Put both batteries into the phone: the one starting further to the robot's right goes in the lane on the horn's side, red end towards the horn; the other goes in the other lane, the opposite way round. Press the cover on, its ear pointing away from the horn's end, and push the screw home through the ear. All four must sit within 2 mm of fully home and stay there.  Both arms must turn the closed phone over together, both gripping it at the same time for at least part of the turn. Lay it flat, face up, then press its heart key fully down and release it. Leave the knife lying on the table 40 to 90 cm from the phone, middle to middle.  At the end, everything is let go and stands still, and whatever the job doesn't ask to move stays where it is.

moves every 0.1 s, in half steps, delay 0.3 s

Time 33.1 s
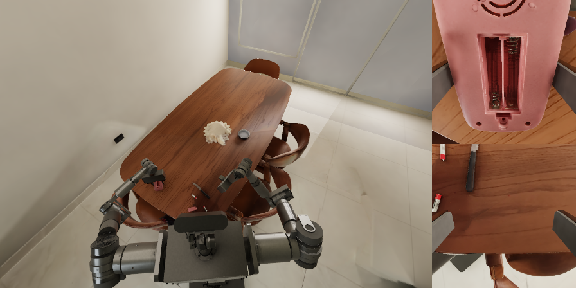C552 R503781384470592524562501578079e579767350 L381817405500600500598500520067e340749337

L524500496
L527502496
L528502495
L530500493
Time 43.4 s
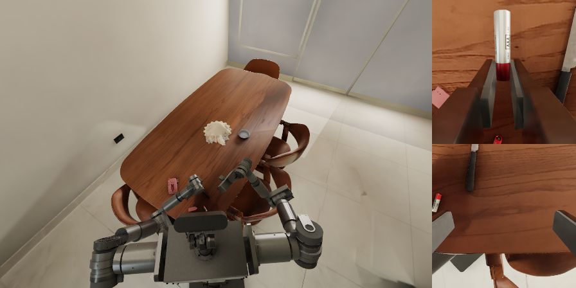C552 R503781384470592524562501578079e579767350 L446809382485598511562501579009e403773332

L493488510487588510500
L493498504487596513500
L491498506489596514500
L491496506489596514500
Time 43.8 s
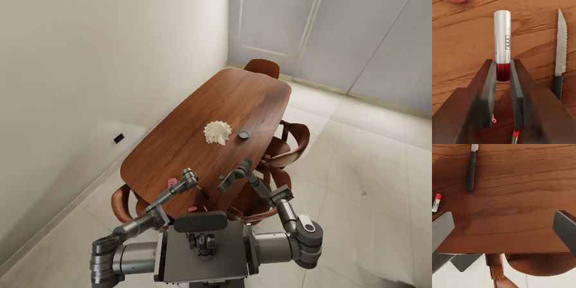C552 R503781384470592524562501578079e579767350 L440800385485598510580506560009e396766340

L491496506487596513500
L491496506486596514500e487484513
L491498506486596514500e496492504
L504502499486594511500
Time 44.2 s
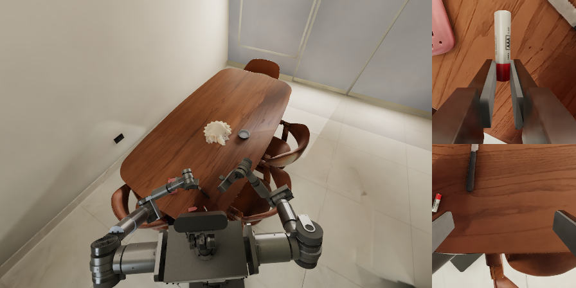C552 R503781384470592524562501578079e579767350 L440800385485598511598516486009e386758347

L499498501487594513500
L496496504487596513500e487482510
L494496506487596513500e493492504
L501500499484596513500
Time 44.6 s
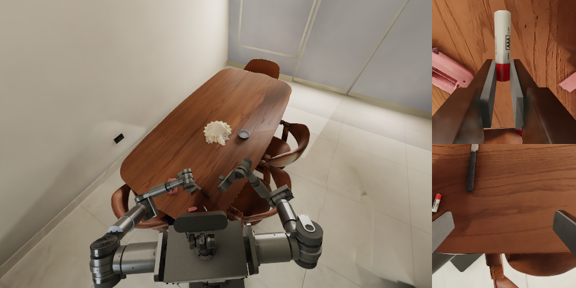C552 R503781384470592524562501578079e579767350 L440800385485598511558518421009e383753350

L499500501484596513500
L496498504487594513500e497500500
L496498501486594511500e503510494
L500502497483596511500
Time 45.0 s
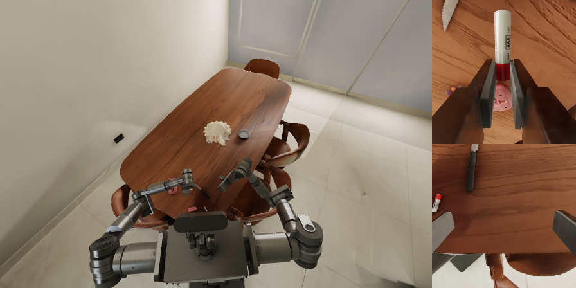C552 R503781384470592524562501578079e579767350 L439799386485598511484509402009e380749353

L501500499486596511500
L497498503493550507500e503508497
L499500501499506501500e506510494
L504500499
